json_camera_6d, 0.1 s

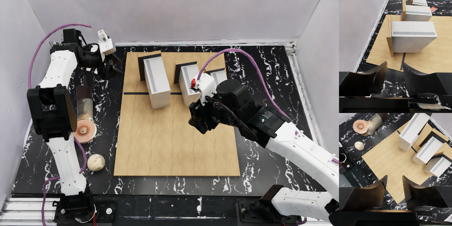R 82 7 836, -64 -15 76, 63 -67 40, 45. L -188 -173 1030, 89 -4 46, 25 88 -40, 50. Camera 953, 0 -51 -86
{"right": {"position": [0.082, 0.007, 0.836], "rotation": [-0.442, -0.731, -0.520, 0.631, -0.665, 0.398], "gripper": 0.045}, "left": {"position": [-0.188, -0.173, 1.030], "rotation": [0.393, -0.466, -0.793, 0.248, 0.884, -0.397], "gripper": 0.050}}

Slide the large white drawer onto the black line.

{"right": {"position": [0.082, 0.007, 0.835], "rotation": [-0.441, -0.730, -0.522, 0.631, -0.665, 0.398], "gripper": 0.045}, "left": {"position": [-0.184, -0.180, 1.007], "rotation": [0.352, -0.444, -0.824, 0.235, 0.894, -0.381], "gripper": 0.050}}
